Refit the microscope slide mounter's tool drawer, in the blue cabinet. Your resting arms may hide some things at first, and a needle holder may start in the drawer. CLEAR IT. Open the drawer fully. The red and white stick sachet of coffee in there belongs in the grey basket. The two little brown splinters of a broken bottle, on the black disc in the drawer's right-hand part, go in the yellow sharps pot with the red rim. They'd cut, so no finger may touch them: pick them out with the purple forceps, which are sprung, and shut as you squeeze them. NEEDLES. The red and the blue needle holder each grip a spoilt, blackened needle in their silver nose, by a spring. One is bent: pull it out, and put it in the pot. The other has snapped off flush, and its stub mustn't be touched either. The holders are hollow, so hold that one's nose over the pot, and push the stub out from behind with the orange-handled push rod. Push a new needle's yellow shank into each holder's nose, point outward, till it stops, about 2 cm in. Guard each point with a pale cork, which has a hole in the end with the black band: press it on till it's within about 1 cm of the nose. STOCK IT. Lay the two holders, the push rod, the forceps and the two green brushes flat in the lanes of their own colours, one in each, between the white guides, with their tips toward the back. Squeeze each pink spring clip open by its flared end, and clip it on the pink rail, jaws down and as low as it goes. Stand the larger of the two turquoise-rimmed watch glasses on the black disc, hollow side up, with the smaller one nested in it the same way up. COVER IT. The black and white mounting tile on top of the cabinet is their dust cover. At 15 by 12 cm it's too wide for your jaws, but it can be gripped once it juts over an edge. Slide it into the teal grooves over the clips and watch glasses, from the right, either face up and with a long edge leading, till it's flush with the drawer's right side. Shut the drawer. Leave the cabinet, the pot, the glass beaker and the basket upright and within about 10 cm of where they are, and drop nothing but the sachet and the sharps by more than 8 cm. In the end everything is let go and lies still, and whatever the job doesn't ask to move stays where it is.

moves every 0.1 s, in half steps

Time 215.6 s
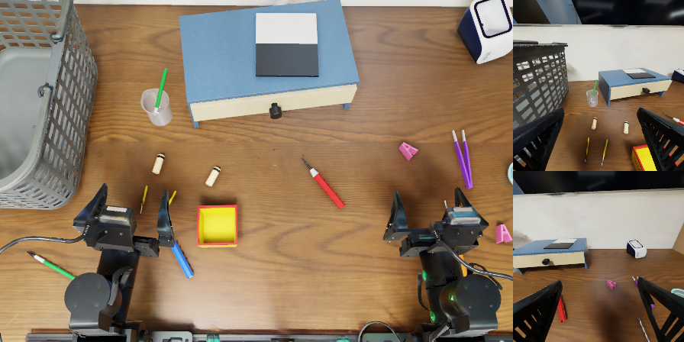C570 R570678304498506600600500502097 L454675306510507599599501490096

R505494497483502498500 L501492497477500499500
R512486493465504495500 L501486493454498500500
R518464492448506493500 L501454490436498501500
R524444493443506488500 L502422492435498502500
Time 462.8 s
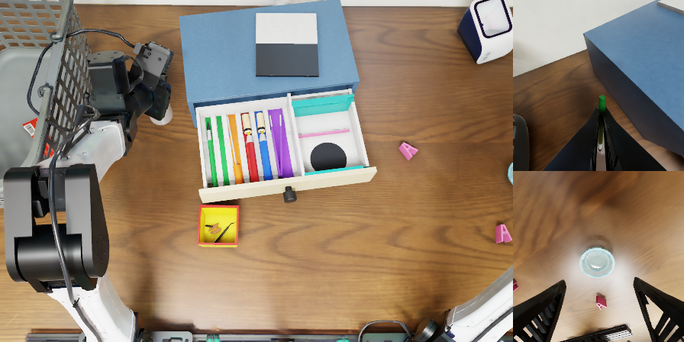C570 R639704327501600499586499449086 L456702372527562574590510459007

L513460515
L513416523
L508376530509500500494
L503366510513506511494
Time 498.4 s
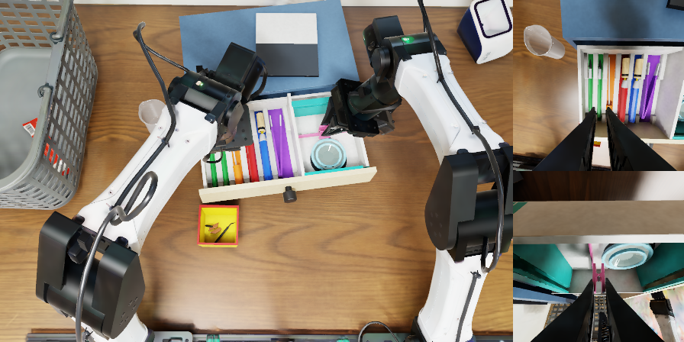C570 R534696342451587492515499401013 L486687333495597524599502515015

R487480519508506509490
R487478519508504509490
R487478519508504509490
R487476514506502510490
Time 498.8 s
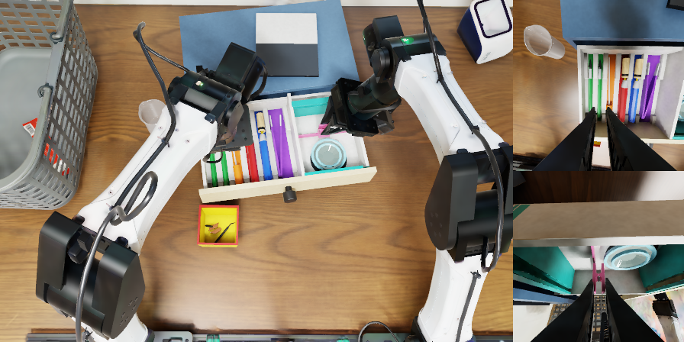C570 R533697343450586493513500401013 L486687333495597524599502515015

R488476511505502509490
R491478509507500508490
R494480510506500506490
R498484508
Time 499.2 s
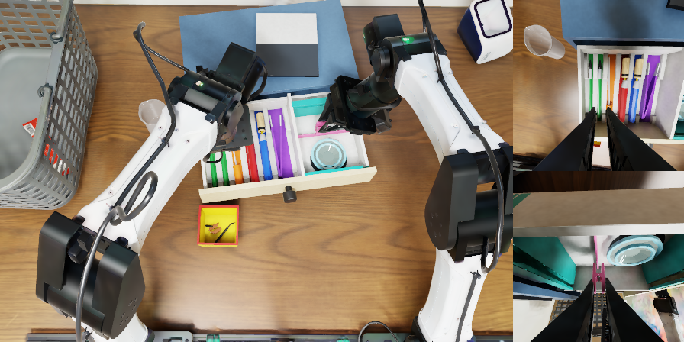C570 R532695344447585494513501401013 L486687333495597524599502515015

R498488505
R503494501
R504496500
R504496500
R502496499
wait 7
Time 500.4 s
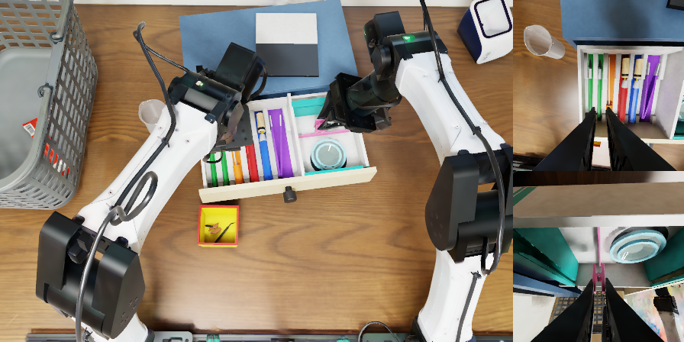C570 R532694344446584495513502401013 L486687333495597524599502515015

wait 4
R501502502
R499502503
hold
R500502504
R501510502
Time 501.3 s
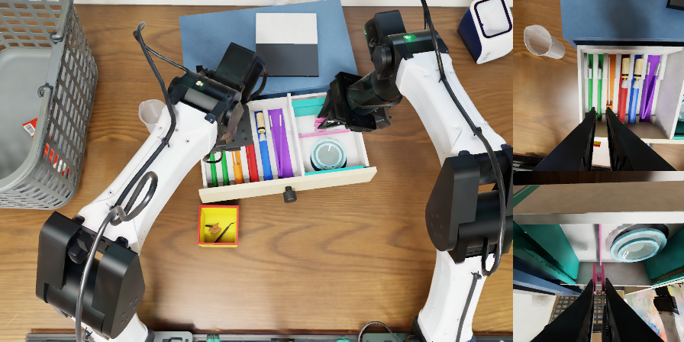C570 R532693344446584496513503401013 L486687333495597524599502515015

R501516502496500497490
R501524497494500497490
R502530499492500498490
R503538498489500497490
R503544498489500497490
R503550498486500496490
R503556496485500497490
R503558496485500497490
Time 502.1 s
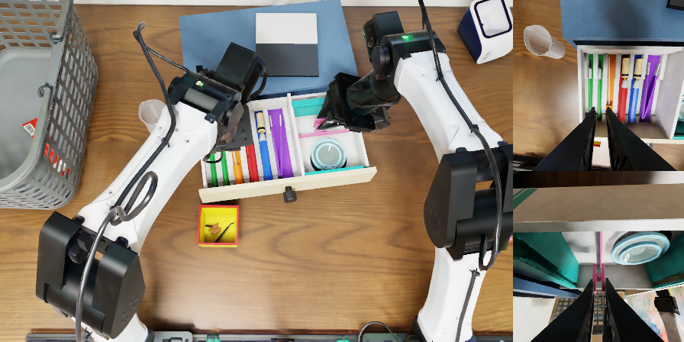C570 R532696345447584494513501401013 L486687333495597524599502515015

R503556494485500497490
R502548495486500496490
R502544495489500497490
R503540496489500497490
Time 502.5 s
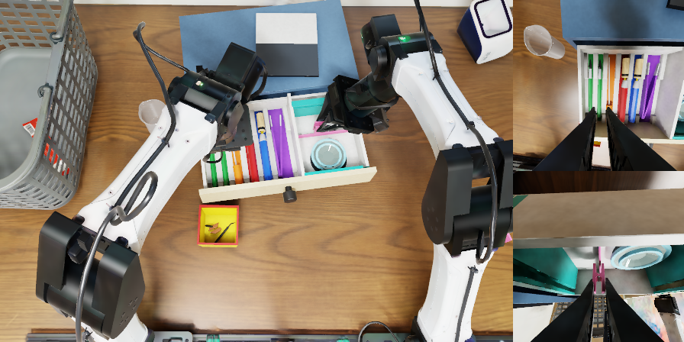C570 R532697345447584493513499401013 L486687333495597524599502515015

R504538495489500497490
R503538496491500496490
R503538496491500496490
R503532496492500498490
R503520496
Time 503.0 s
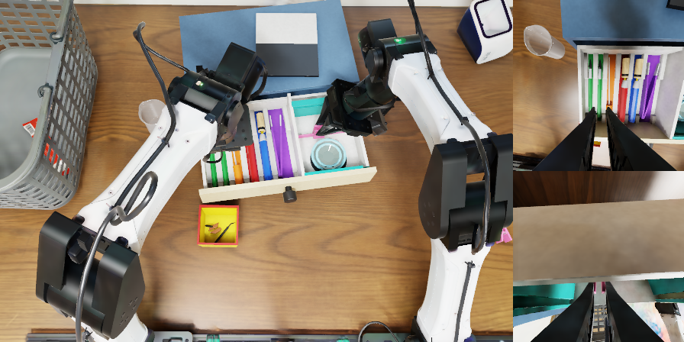C570 R532701344447584490513496401013 L486687333495597524599502515015

R502508499
R501508497
R501508497
R503508496
R503508496
R503508496
R501506497
R501506497
R501506497
R501506497
R501506497
R501506497497500499527
R501506497497500499527
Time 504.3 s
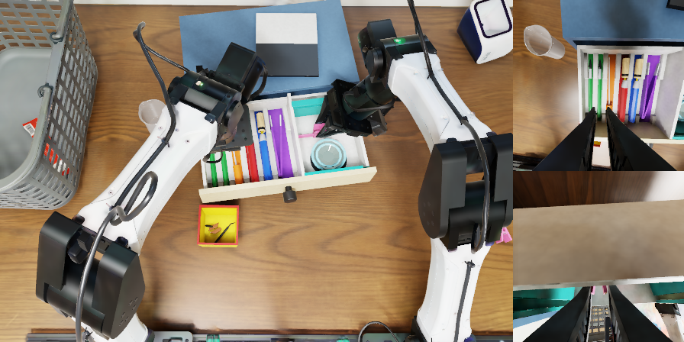C570 R532703344448585489513495401029 L486687333495597524599502515015

R501504497500500500519
R498486501
R499480503
R497478504
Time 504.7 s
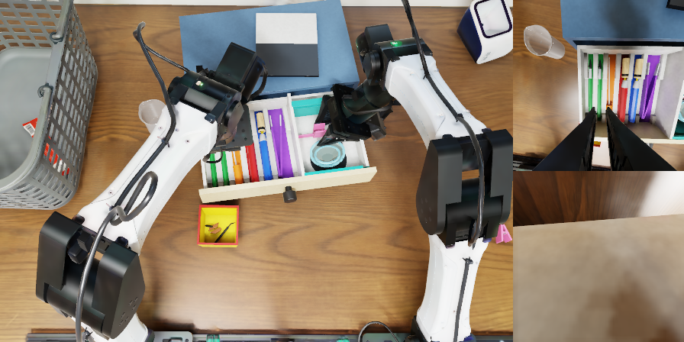C570 R532705343448585487513492401039 L486687333495597524599502515015

R498478505
R498478505
R506450506
R513426507
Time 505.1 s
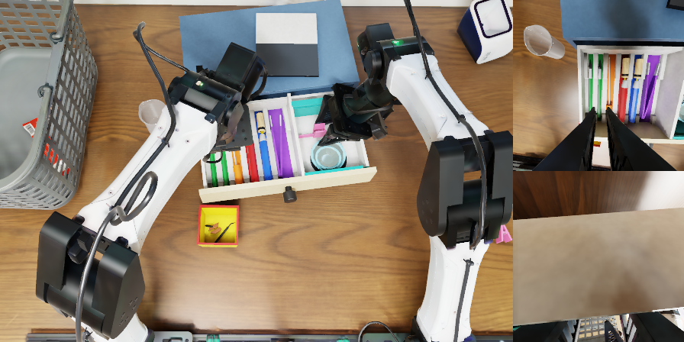C570 R532702342449585486513491401039 L486687333495597524599502515015

R529398516511498503513
R548382528519496505513
R596414533538486511507
R632454536554478515500
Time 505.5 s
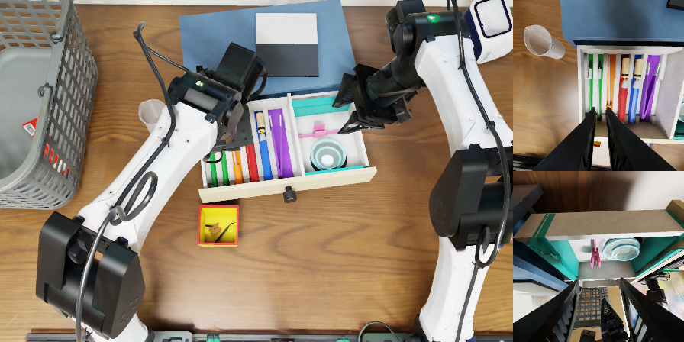C570 R543688345447585492515500401051 L486687333495597524599502515015

R657488518563468515500
R658508499567462513500
R647512480573456507500
R640508472580454503500
